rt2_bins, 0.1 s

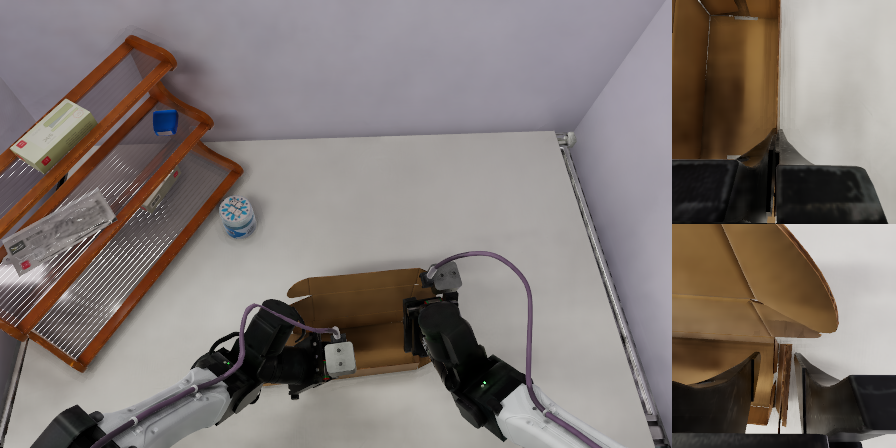R 308 -151 72, 78 14 -61, 15 -99 -5, 39. L 224 0 40, 3 -82 -57, -100 -7 5, 1. Camera 58 13 918, 46 -3 -89, -4 -100 1

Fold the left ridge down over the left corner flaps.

0 127 129 132 136 130 132 114 128 128 128 128 128 128 255
